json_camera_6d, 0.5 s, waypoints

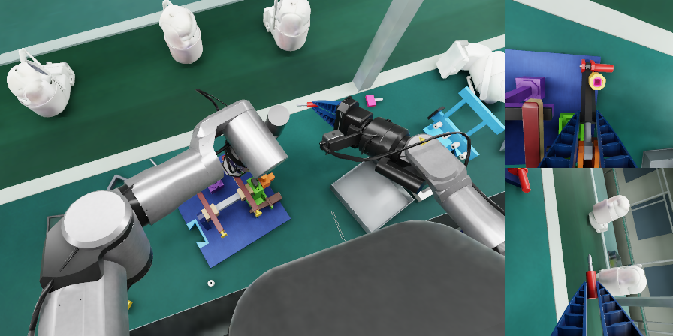R 163 -156 859, -68 -49 55, -6 -71 -70, 12. L -7 -13 837, -4 11 99, 80 -59 10, 20. Camera 878, 0 -33 -94
{"right": {"position": [0.163, -0.156, 0.859], "rotation": [-0.731, 0.513, -0.450, -0.063, -0.708, -0.703], "gripper": 0.012}, "left": {"position": [-0.007, -0.013, 0.837], "rotation": [-0.599, -0.798, 0.064, 0.800, -0.592, 0.102], "gripper": 0.020}}

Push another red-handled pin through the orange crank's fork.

{"right": {"position": [0.161, -0.144, 0.865], "rotation": [-0.705, 0.561, -0.434, -0.128, -0.702, -0.701], "gripper": 0.000}, "left": {"position": [-0.007, -0.013, 0.837], "rotation": [-0.599, -0.798, 0.064, 0.800, -0.592, 0.101], "gripper": 0.000}}
